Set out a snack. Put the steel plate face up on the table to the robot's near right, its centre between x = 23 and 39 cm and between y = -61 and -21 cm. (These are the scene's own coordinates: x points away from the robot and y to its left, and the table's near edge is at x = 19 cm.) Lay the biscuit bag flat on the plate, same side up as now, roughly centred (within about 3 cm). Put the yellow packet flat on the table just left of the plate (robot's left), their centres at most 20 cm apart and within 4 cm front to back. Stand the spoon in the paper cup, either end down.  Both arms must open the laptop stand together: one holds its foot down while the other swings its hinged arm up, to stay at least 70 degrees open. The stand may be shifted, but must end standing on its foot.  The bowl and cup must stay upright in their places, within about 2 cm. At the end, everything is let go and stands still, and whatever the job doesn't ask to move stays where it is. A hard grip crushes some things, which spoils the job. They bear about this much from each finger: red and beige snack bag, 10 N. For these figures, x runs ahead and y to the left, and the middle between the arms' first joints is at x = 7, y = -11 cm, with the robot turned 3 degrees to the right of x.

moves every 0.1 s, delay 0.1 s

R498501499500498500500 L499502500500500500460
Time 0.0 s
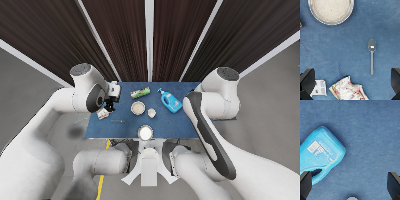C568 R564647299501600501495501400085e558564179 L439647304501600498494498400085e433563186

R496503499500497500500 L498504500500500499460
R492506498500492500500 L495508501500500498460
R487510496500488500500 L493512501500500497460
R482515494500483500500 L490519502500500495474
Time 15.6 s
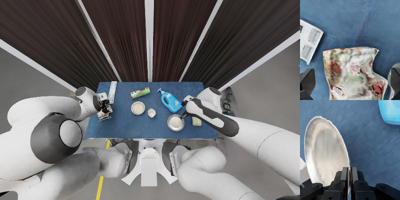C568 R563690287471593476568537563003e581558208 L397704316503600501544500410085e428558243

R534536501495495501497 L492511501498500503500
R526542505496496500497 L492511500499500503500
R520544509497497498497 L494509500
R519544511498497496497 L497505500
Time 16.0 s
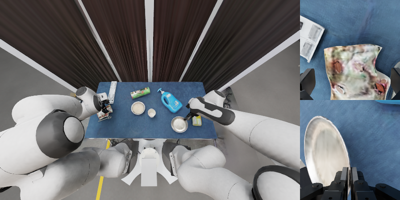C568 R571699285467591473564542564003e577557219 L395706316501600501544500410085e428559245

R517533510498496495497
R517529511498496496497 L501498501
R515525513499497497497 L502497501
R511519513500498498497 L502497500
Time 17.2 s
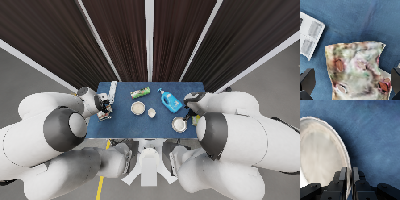C568 R575714288469590471564543564006e557562248 L394708316500600500544500410085e429560248

R510516507501498497494 L503498499
R510514507501498497494 L502499499
R510512507501498497494 L502499498
R509511506501498497494 L502500498
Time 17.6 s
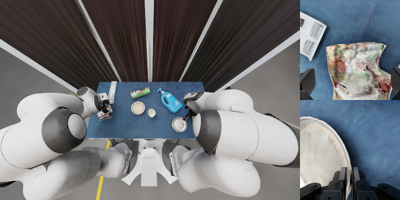C568 R576716288469590470564543563006e556563251 L394707316500600501544500410085e429559247

R509510506501498498494
R509510506502498498494
R509509506502498498494
R509509506501498497494
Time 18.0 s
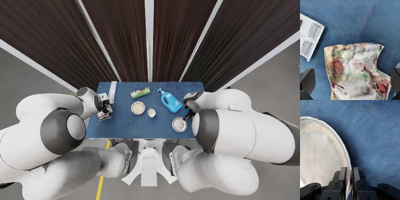C568 R576717288468590470564543564007e555564252 L395707316501600501544500410085e428559247

R509507506501498497493
R507504504500498497493
R505502503
hold
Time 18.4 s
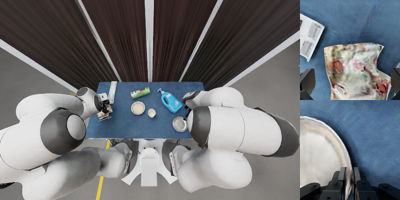C568 R578719290471591470564542565008e554565255 L395707316501600501544500410085e428559247

hold
hold
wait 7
R499498500501501500515
R499498499501501500515
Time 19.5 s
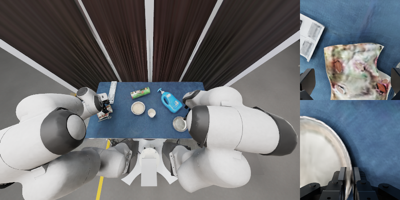C568 R578719290471591470564541565008e553566255 L395707316501600501544500410085e428559247

R499498499500501500515
R497498498500501501505
R495497497
R493496498
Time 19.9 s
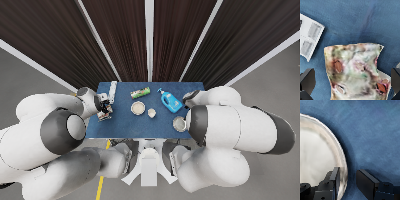C568 R580720290474592471564540566023e553566256 L395707316501600501544500410085e428559247

R493496498
R493496498
R493496498
R493496498
R493496498
R495494500
R497492501
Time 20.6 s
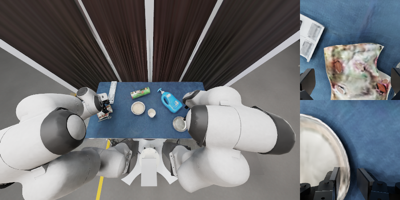C568 R579719290472591470564541565023e553566256 L395707316501600501544500410085e428559247

R501486504
R504481505
R509474508500501498500
R513469510500502497500
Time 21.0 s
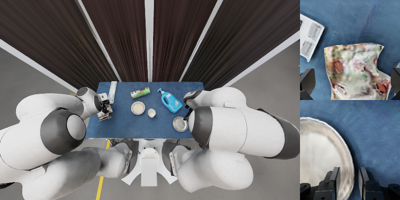C568 R578717290470591470563542565023e555564253 L395707316501600501544500410085e428559247

R516470512500506495500
R518472512500510493500
R521480509499515489540
R522487506499518487540
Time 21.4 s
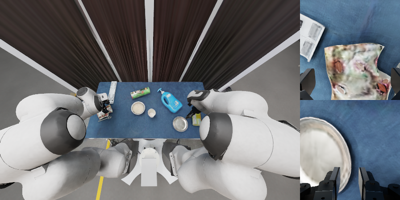C568 R582709293471592472569540560024e560561246 L395707316501600501544500410085e428559247

R523492505499521485540
R525496504499522484540
R525499502499522483537
R524499502499522483525
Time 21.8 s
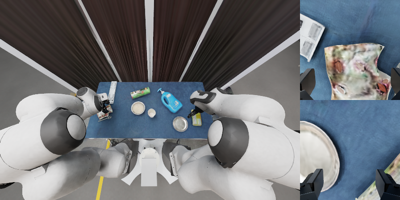C568 R589707294476594475584533543065e563559242 L395707316501600501544500410085e428559247

R524499502500522483514
R523499503500522483500
R522499503501521485500
R519499503501519486500
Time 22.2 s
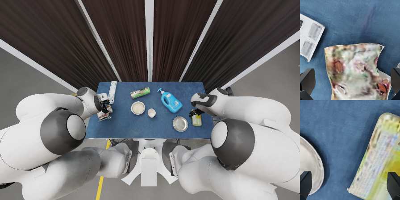C568 R595707294485596477596520521084e564559240 L395707316501600501544500410085e428559247

R517498503501516488500
R512499503502510491500
R510499504502509492500
R510499504502508492500
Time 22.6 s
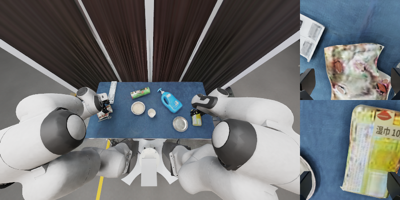C568 R600706294491597477599511506084e565559240 L395707316501600501544500410085e428559247

R512498504501509491500
R510499503501507492500
R510499504502506493500
R510499504502506493500
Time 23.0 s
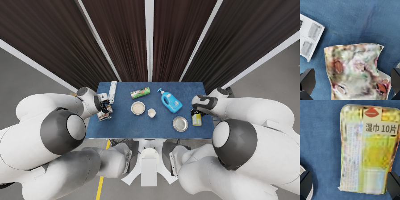C568 R601706294493597477600506498084e565559240 L395707316501600501544500410085e428559247

R509499504502504494500
R507499503501502494500
R506499503501501495500
R505499503502500496500
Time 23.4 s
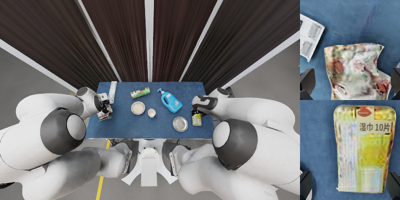C568 R602706294494597478600504493084e565559240 L395707316501600501544500410085e428559247

R505499503502500496500
R504500503502500497500
hold
hold
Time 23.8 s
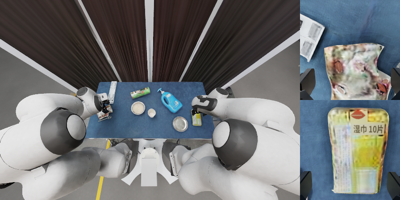C568 R604706295498598479600501493084e565559240 L395707316501600501544500410085e428559247

hold
hold
hold
hold
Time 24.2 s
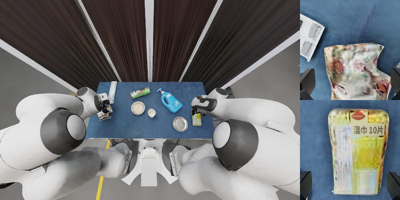C568 R604706295498598479600500493084e565559239 L395707316501600501544500410085e428559247

hold
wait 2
R501501499 L499502500
R502503499 L499503500
R505506499 L499506500
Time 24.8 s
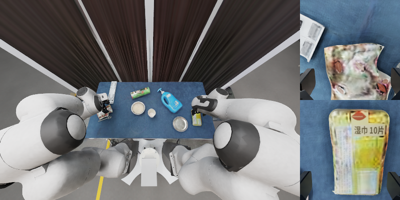C568 R604706295498598479600501493084e565559239 L395707316501600501544500410085e428559247

R507509499 L499508501
R510514499499499500500 L498512501
R512518498 L498515502
R514522496498497498500 L497517502
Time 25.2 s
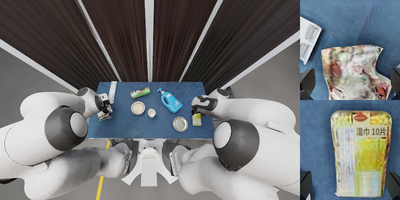C568 R603707296496598481600503492084e565559240 L396709316502600500544499410085e429560249

R514525494497497497500 L496519502
R512527494497497497500 L495520502
R510528493496498497500 L495520503
R510523494496498498500 L494514503
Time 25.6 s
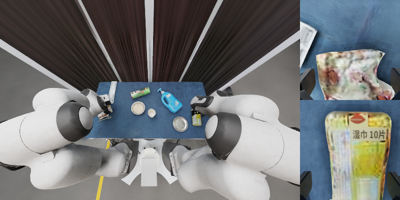C568 R604711295496598482600503493084e562561246 L396714315503600499544498410085e430562255

R509522494497498498500 L494512503
R509520496497498498500 L494510503
R508519497498498499500 L495510503
R507517497498498499500 L495507503
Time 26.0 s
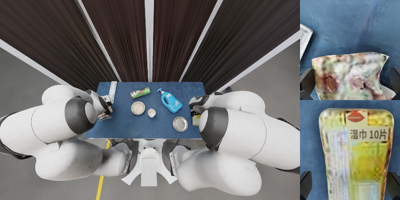C568 R605715294497598481600501493084e560563251 L396718315503600499544498410085e430564259

R507517497498498499500 L495508502
R507518497 L496509501
R507518497 L496510501
R507518496498498499500 L496509501
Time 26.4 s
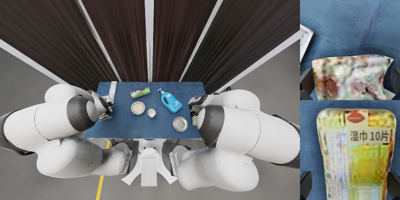C568 R605717294497598481600501493084e560564253 L396720316503600500544499410085e430565261

R507517496497498499500 L495508501
R507515497497498500500 L495506501
R507513497498498500500 L495504501
R507512497 L495503501
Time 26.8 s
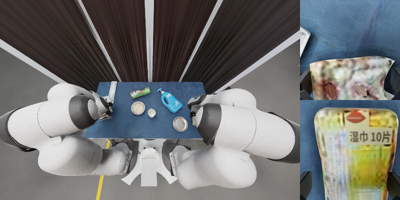C568 R605719293498598481600501493084e559565254 L396722316503600499544498410085e430566263

R507512498 L495502501
R507511498497498500500 L495502502
R507511498497498499500 L495501501
R506509498497499499500 L496501501
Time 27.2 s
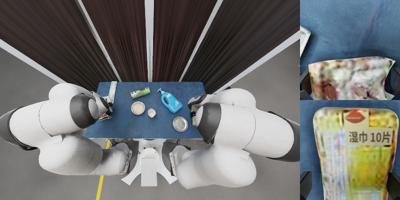C568 R605719293497598481600502493084e559565255 L396722316502600500544499410085e430567264

R505507498497499499500 L498500500
R503504499
hold
R499498501
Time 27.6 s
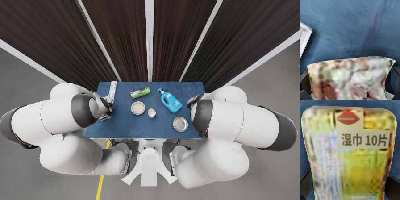C568 R607722292499598478600500495084e558568260 L395723316500600500544500410085e430567264

R497497501
R497496500
R497497500
R497497500
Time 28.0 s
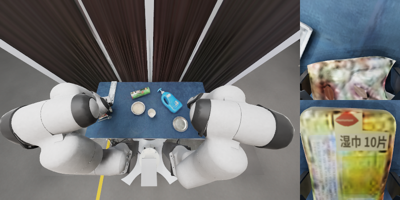C568 R607722293499597478600500495084e558568260 L395723316500600500544500410085e430567264

R497497500
R498497500
R498497500
R498497501501501501475 L500499500500500500495
R498497501501501501475 L500499500500500500495
R498497500501501500478
R498499499501500500485
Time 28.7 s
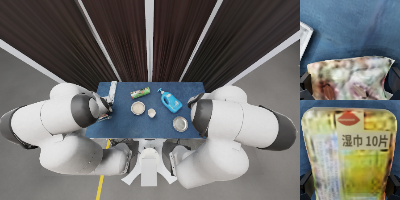C568 R607722293498598478600501494074e558568260 L395723316500600501544500410080e430567264

R498500498500500500486
R499501497500500499486
R499501497
R499500498
hold
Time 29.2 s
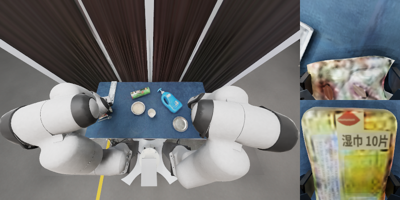C568 R607722293497598478600501494074e558567259 L395723316500600501544500410080e430567264

hold
R500497501 L501498499
R500496501 L501497499
R499489501 L501494498
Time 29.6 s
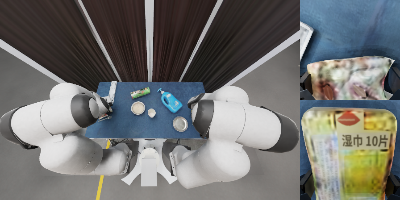C568 R606721293498598479600501494074e558567258 L395723316500600501544500410080e430567264

R498482501 L502490498
R494473501 L503483498
R488467501 L505476499
R478465499 L508465499
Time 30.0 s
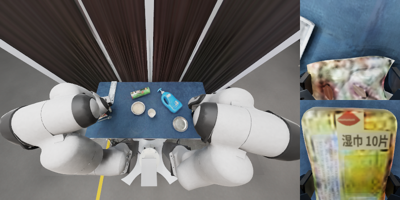C568 R607717293500598479600499495074e559565253 L393722316499600500544501410080e430566263

R471465497 L511457499
R462470493501501503490 L513450498
R456474491501501504490 L514446497501499497500
R453477490502501505490 L514449496501499496500
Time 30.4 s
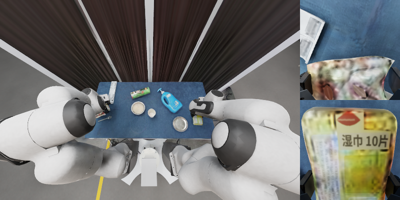C568 R601708292502597477600497496074e566559238 L393713317497600499543500410080e431562255

R454477490502501504490 L514453495501499496500
R457478490 L512463495501498497500
R461478490501500500490 L511472495
R464481490 L508482495
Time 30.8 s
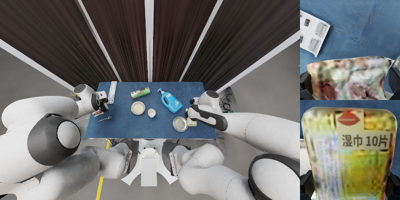C568 R585703289497598479600502497074e579557220 L394701317500600500543500410080e427558241

R466484490 L506489495
R466489492 L504493495
R466493493499500497490 L503494495
R465496494499500497490 L503494495
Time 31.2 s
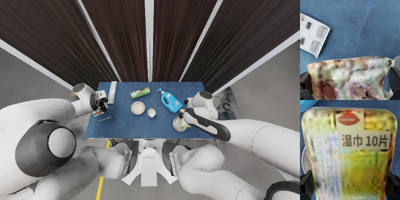C568 R571699287497598480600503499074e583558212 L396699317501600500543500410080e426557237

R462498495498500497490 L502494496
R458498497498501498490 L502494497
R456499498 L502494498
R456499499 L501496498
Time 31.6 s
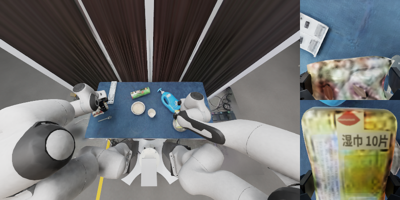C568 R559698285498598480600502501074e582558212 L396698316500600499544499410080e426557236

R457500499499502498490 L501498498
R458504499
R460508498499501497490
R463517496499501497490 L498502500
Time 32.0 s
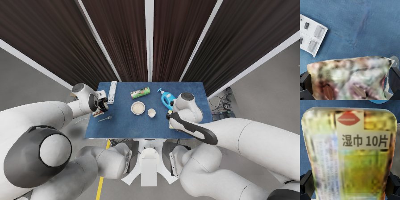C568 R544698284497598480600504502074e581558215 L397697316501600500544499410080e425557234

R467524495498501496490 L498501501
R474533495498501495490 L498501501
R479539496498501494490 L499501501
R490533500499501493490 L499501502
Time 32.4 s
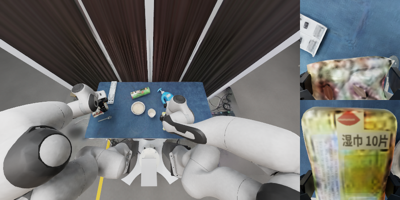C568 R532701281494598480600507501074e576557221 L396697315501600500545499410080e425557234

R496534502499499493490 L499501502
R499532505499499494490 L499501502
R500528506499499495490 L499501502
R502527508500498495490 L499501502
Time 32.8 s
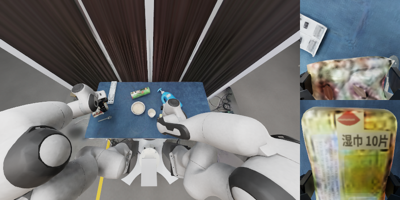C568 R527709279495598479600505500074e565556229 L396697315501600500544499410080e425557234

R503525510500498494490 L499501502
R504523512500498495490 L499501502
R504521512500498495490 L499501502
R504520512500498495490 L499501502
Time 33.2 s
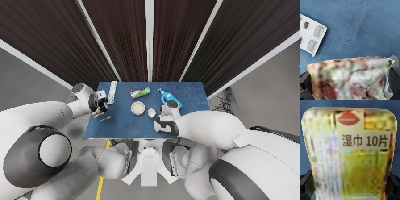C568 R527714278495598479600505500074e556557233 L396697315501600500544499410080e425557234

R504519512500498495490 L499501502
R503518511500498495490 L499501501
R503516511500498495490 L498502501
R504515511500498495490 L498502500
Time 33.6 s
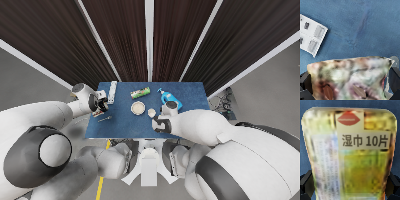C568 R527717278496598479600505500074e550558235 L397697316501600500544500410080e425557234

R504514510500499496490 L498502500
R504512510500499496490
R504511510500499496490
R504509510500499496490
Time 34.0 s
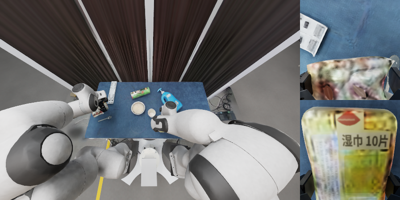C568 R527718279497598479600504500074e546559236 L396697316501600499544499410080e425557234

R503509510500499497490
R503508510500499497490
R504508508500498497490
R506508505499499496490
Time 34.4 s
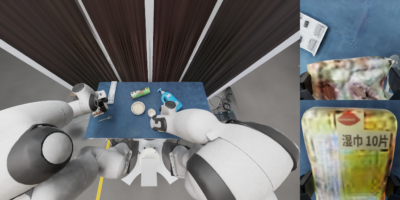C568 R526719280497598480600503501074e545559237 L396697316500600499544499410080e425557235

R506507502499499497490
R505504500
R502501499
R500499498
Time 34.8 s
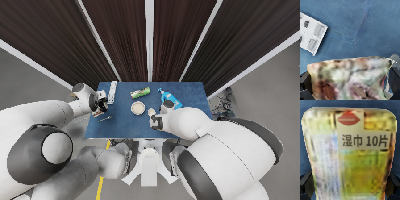C568 R528721281501598479600499502074e540561239 L396697316500600499544499410080e425557235

R498497498
R498497498
R498497498
R497497498
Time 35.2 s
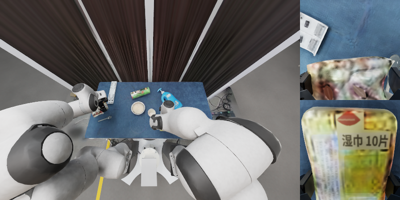C568 R528721282501598479600499502074e540561239 L396697316500600499544499410080e425557235

R497497498
R497497498
R498497498
R498497498
R498497498
R499498498
R500499498
R502500498
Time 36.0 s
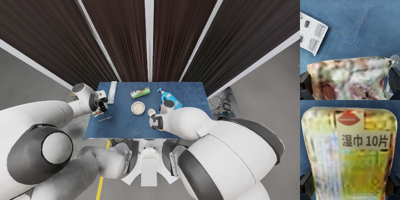C568 R527721282500598479600501502074e541561239 L396697316500600500544499410080e425557235

R502500498
R502501498
R502500499
hold
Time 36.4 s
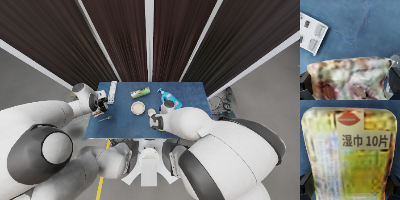C568 R528721281500598479600501502074e541561238 L396697316500600500544499410080e425557235

hold
hold
hold
R501500501500500500514 L504499500501502500500
R501500501500500500511 L507498499501503500500
